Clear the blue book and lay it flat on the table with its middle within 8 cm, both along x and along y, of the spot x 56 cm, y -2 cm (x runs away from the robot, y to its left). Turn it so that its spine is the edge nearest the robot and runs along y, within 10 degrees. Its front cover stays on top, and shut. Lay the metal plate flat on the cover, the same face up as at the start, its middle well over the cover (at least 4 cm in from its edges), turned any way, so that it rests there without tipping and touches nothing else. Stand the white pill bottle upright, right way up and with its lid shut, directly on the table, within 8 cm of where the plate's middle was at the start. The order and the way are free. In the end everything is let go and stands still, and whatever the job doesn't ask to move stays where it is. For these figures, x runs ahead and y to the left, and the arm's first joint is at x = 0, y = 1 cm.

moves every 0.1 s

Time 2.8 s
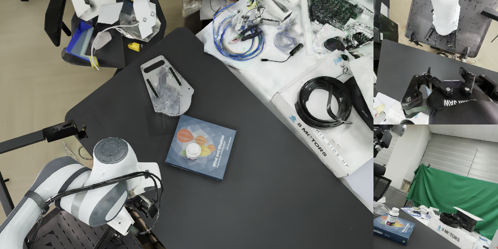C574 R461752259501595470416517552088e400657180

R508507511502496501500
R516515521503493501500
R523522530504490502500
R520519524502492502500
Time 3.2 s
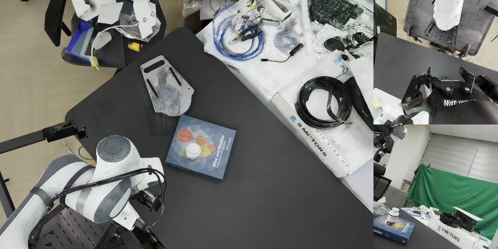C574 R464756264503597474414515548088e402656183

R523520526502491503500
R527519530503489502500
R531520535504488502500
R525515528503491502500
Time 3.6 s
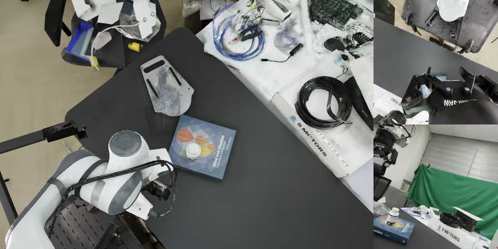C574 R469762272503597478409512540088e409653190

R526516529503490502500
R529517532503489502500
R532520535504488502500
R526516528502491502500
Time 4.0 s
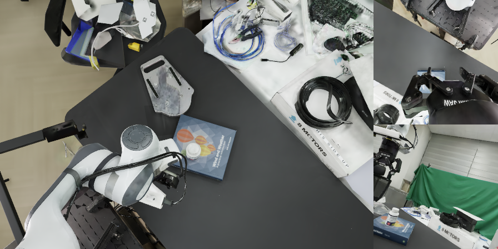C574 R475767280504598482406509532088e416651198

R527518529502490502500
R529519532503489502500
R533521536504488502500
R528516528503491502500
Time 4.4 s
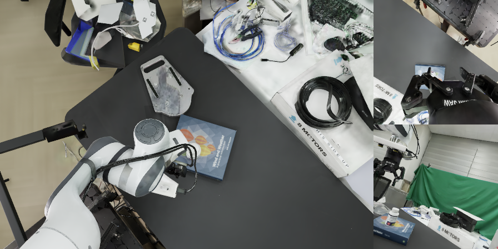C574 R481773288503599486403506523088e424651206

R529518529503490502500
R530519532504489502500
R532521536505488501500
R527517529503490501500
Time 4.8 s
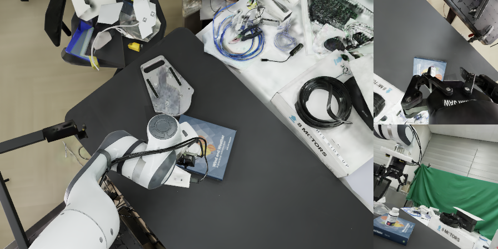C574 R487778296502600490401504514088e432652214

R528519530503490501500
R530520532504489501500
R531521535504488501500
R527518529503490501500
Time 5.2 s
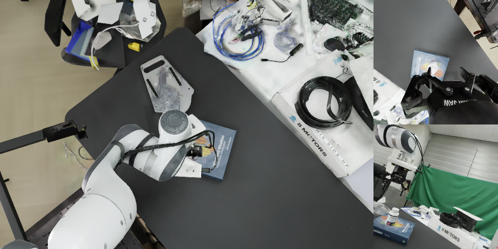C574 R493784304501600494400502505088e439655221

R525517527503492501500
R523514524503492501500
R522512522503493501500
R520510520503494501500
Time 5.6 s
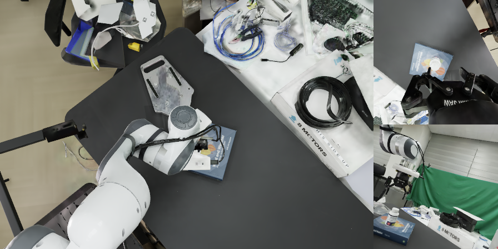C574 R497788309500600496400500498088e444657227

R517508518503495501500
R515507516503495500500
R513506514503496500500
R512505513503496500500
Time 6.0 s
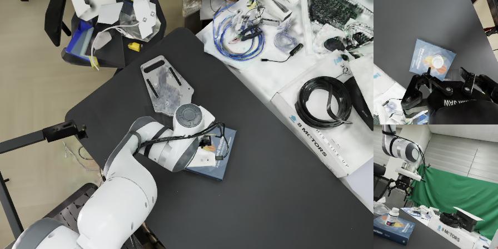C574 R500790312500600498400500495088e447659230

R511504512502496501500
R512504512502496501500
R510503511502497501500
R508502509
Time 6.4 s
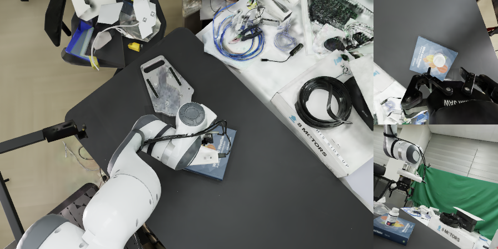C574 R502792314500600498400500492088e449660231

R506501507
R505500506
R505499505
R504499505
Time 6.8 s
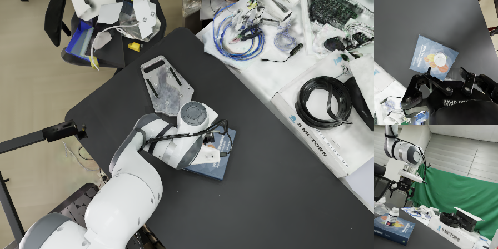C574 R503792315500600499400500491088e450661232

R502500504
R501501503
R499501501
hold
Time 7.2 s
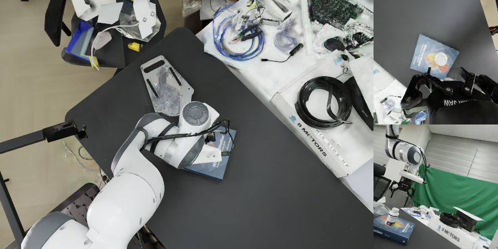C574 R503792316499600500400499491088e450661232

hold
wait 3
R502512497
R505525495
R506537493
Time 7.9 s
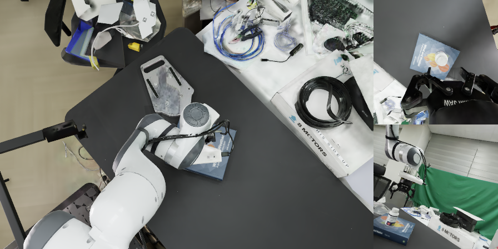C574 R504795316499600500400499491088e452662233

R506544492
R505534494
R504530495
R503525496
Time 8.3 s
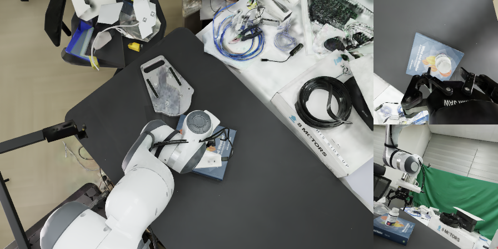C574 R504806315497600501400498492088e456666237

R504522497
R504516497499499497500
R504514497499499497500
R504513497498499497500
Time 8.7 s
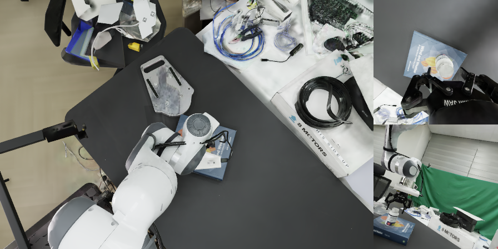C574 R504811315498600501400498492088e458669239

R504512496498499498500
R503512497498499498500
R504512497498499497500
R504512498498499497500
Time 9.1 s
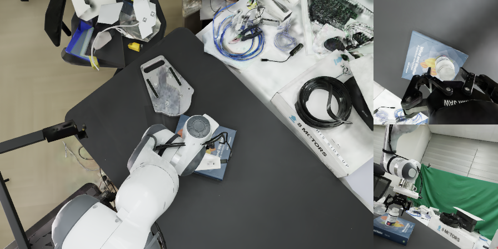C574 R504814314497600501400497491088e460670240

R504512498498500497500
R504509499498500497500
R504506499498500497500
R504503500498500497500
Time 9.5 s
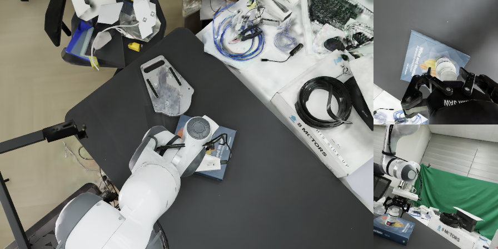C574 R504816314497600501400497491088e460671241

R504501500498500497460
R504501500498500497460
R502501500499501498460
R501501500499501499460
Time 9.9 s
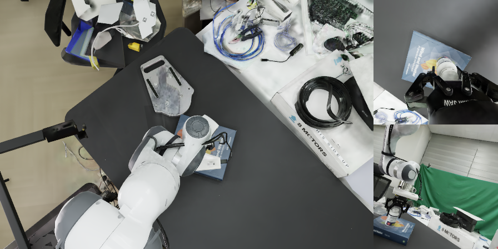C574 R505816314499600500400499491062e460671242

R500501500500501499460
R501500499500500500460
R501500499500500500460
R501500499500500500460
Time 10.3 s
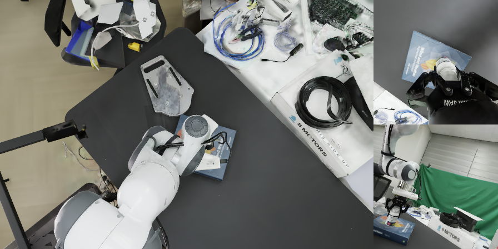C574 R505816314500600500400500491057e459671241

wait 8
R495482492500498500490
R491464484500495500490
R482464471500490500490
R474468459499485501490
R467477450499482501490
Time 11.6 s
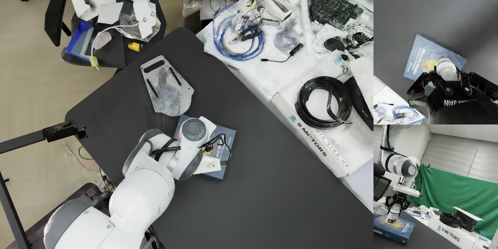C574 R503811309501600500401501483057e456666237

R464485447499481502490
R464490448500481501490
R465493449501481501490
R472493461501485500490
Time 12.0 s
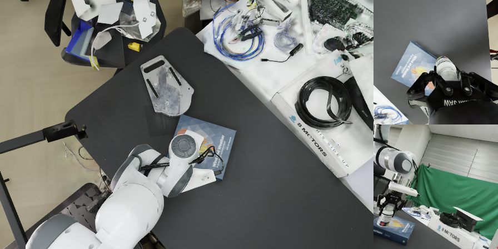C574 R495810296500600498406499466057e451661230

R472494461502485500490
R472495461502484500490
R470496457502482500490
R472506459501485500490
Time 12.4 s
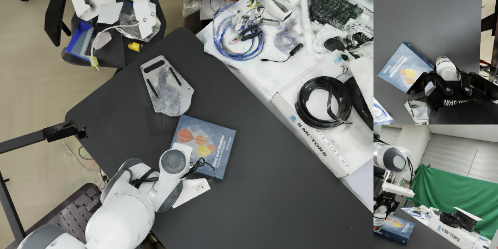C574 R488812286500600499412499452057e448658226

R476514463501488500490
R482514472501491500490
R489517482501494500490
R496519490501496500490
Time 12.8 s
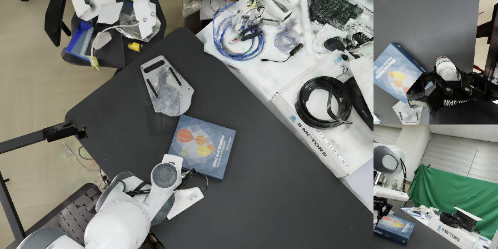C574 R483817279500600499416499446057e448658225

R499520494501497500490
R499520497
R498518499
R497514501
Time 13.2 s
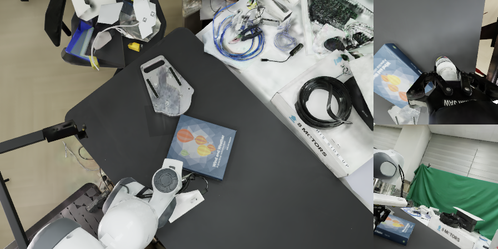C574 R483823277500600500417500444057e453661229

R498511503
R498510504
R499509504
R499509503
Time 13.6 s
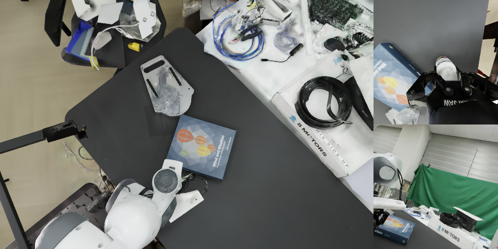C574 R483826277500600500417499444057e455663231

R499506503
R499503503
R499501503
R499500503
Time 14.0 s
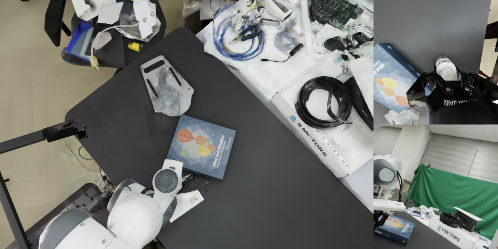C574 R483827277500600500417500444057e456664232

R498500502
hold
hold
hold
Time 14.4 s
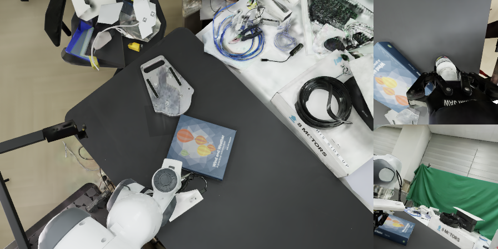C574 R483827278500600500417500444057e455664233

hold
hold
R500500499500500500532
R500500499500500500532
R500500499500500500532
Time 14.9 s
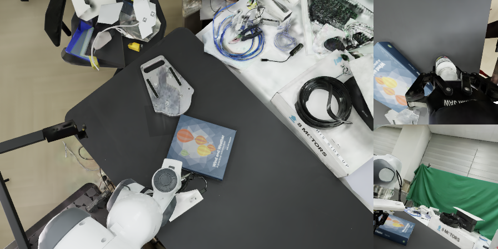C574 R483827278500600500417500444068e456664233

R500500499500500500525
R500500499500500500516
R500500499500500500507
hold
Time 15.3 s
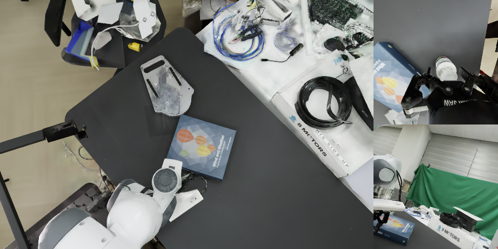C574 R483827278500600500417500444088e455663232

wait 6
R499476500
R500453500
R499438510500497500500
R499430516499493500500
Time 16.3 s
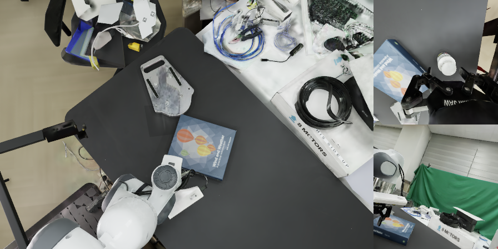C574 R483819281500600502417501444088e451660228

R497448525498488500500
R495469533498485500500
R494489539498484501500
R496500529497488503500
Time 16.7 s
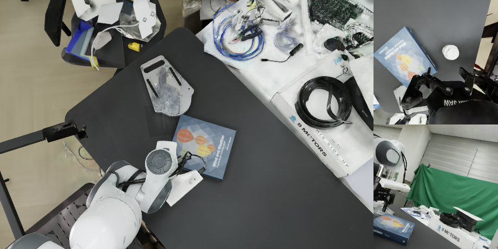C574 R482808291503600502424504435088e444656224

R496507532497487503500
R497510538497486503500
R496511545497484503500
R497509537497487503500
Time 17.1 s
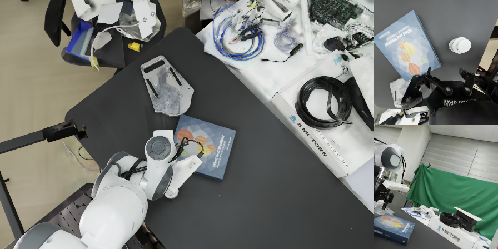C574 R481810301502600502433503426088e448659229

R497509539497487503500
R498509542497485502500
R498509547497484502500
R498507538497487502500
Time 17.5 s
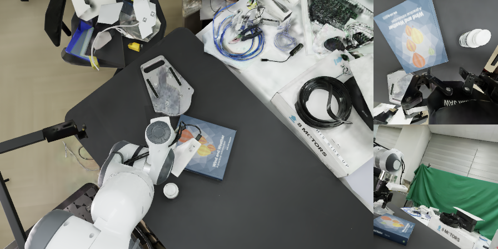C574 R480812313502600502442503419088e452664235

R498508540497487502500
R498509542497485502500
R498509545497484502500
R498507538497487502500
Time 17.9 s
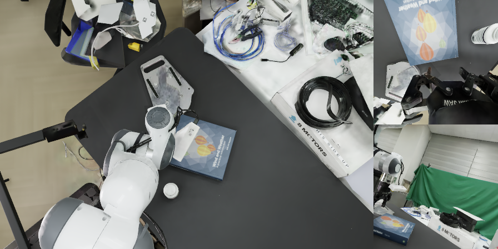C574 R479815324501600502452503412088e456669241

R498507535497488502500
R499506531497489501500
R499504528497490501500
R499503525497491501500
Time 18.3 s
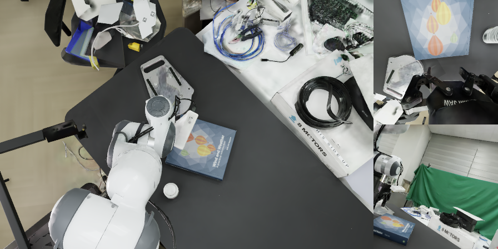C574 R478817332501600502460502408088e458673246

R499502521497492502500
R499501517497493502500
R500500515498494501500
R499500514498494501500
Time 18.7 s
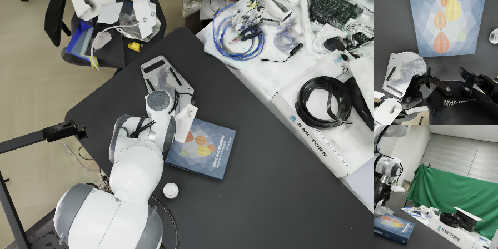C574 R478818336501600502464502407088e459676249

R499500513497494501500
R498499513497494501500
R499499511497495501500
R499498508498496502500
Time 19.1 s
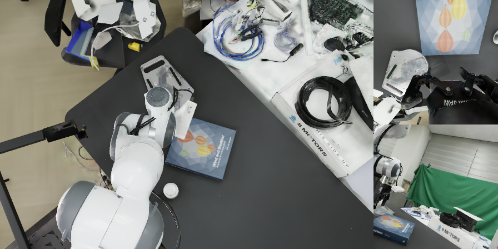C574 R478819339501600502467502406088e459677250

R500498505498496502500
R500497503497497502500
R500497502497497502500
R500496502498497501500
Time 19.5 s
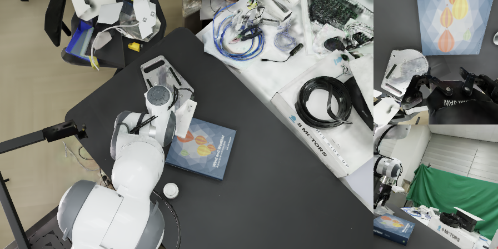C574 R478819340501600501468501405088e460678251

R499497503
R498498502
hold
hold
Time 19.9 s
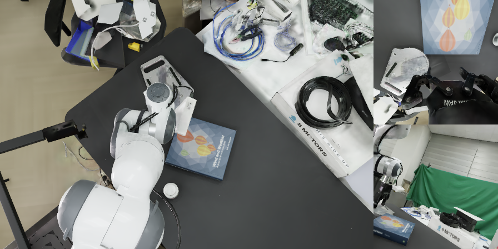C574 R478818340501600500470500405088e460678251

hold
hold
hold
hold
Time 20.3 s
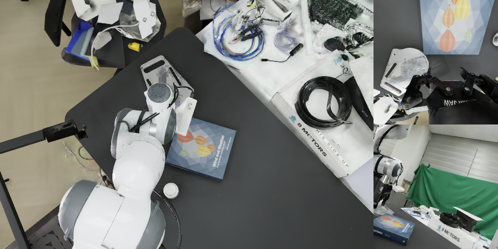C574 R478818340501600500470500405088e460678251

hold
hold
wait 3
R500515498
R500529498
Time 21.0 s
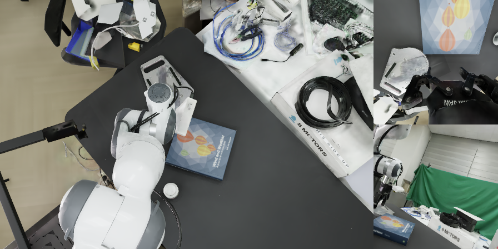C574 R477819340500600499470499405088e460679251

R500535498
R502544501
R505549504
R506539507501499497500
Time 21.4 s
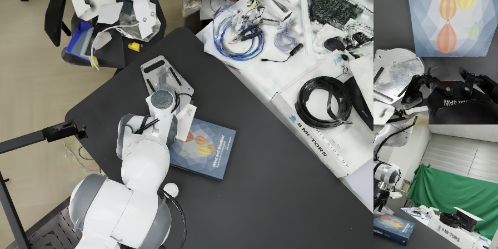C574 R477830337497600498470497405088e463684254

R511526508501499497500
R516513509502500497500
R522504508502500496500
R524500506502499496500
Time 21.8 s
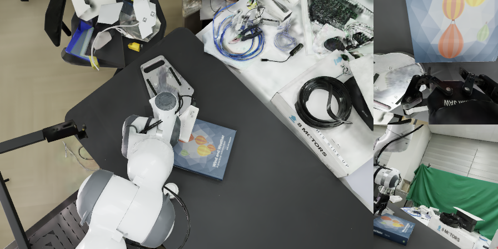C574 R480835338497600498469497405088e465689257

R531500503502502497500
R537501500501505497500
R545502497501508498500
R549502495500511498500
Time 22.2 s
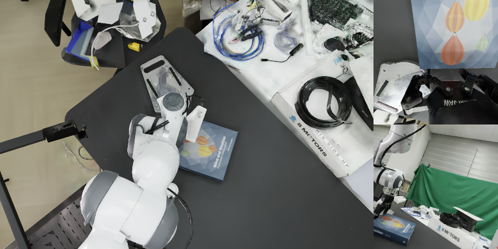C574 R487834339498600500465499406088e467689255

R556502490500513498500
R563501486499515498500
R566501481498516498500
R567501478498516497500
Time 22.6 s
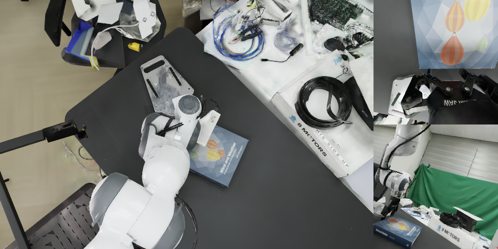C574 R499834337497600502454500411088e471691253

R565501476498516497500
R563502475497516497500
R561502473497516497500
R560502471497517497500
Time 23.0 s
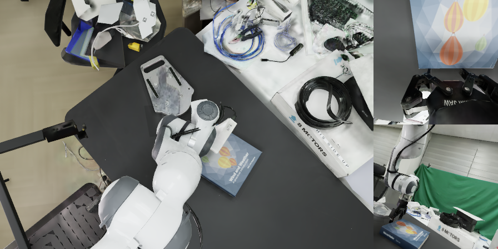C574 R513833333498600502443500418088e475693251

R559502469497517497500
R558502466497517498500
R557503463496517498500
R556503461496518498500
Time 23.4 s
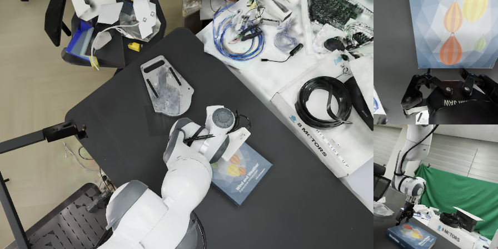C574 R524833328497600503434501425088e478694248

R500500500500500500500
R500500500500500500500
R495501502
R496501501
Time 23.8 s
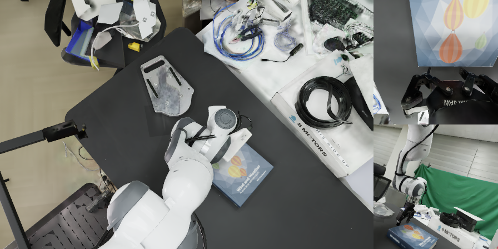C574 R524833328497600504433501426088e479694248

R498501499
R499501498
R500501498
R500507501497500497500
R500512505494500496500
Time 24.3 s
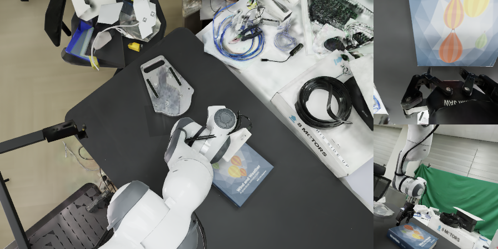C574 R524834328497600503433500425088e479694248

R503511503495500496500
R508508502496501496500
R514503497497502496500
R519500492497502496500
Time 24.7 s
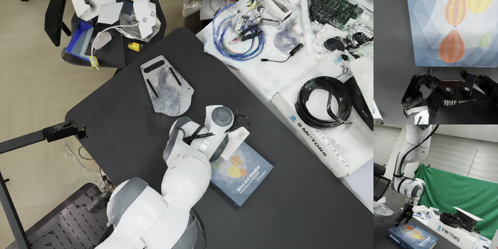C574 R524836328498600501434499425088e478696250

R522498489498503497500
R523497488498504497500
R525496485498505498500
R530495481498506498500
